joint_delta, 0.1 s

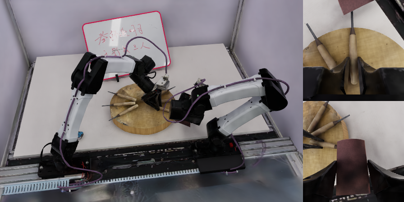R joints 80 49 29 -63 56 106, 141 -197 103, 83 -8 -56, -31 -89 -33, 66. L joints -47 126 96 -46 48 70, 235 -103 64, -44 -63 -64, -83 56 2, 15. Camera -739 62 1041, 72 -10 -69, -13 -99 0

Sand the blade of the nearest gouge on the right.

R498501486509495489480 L496522486493477500485
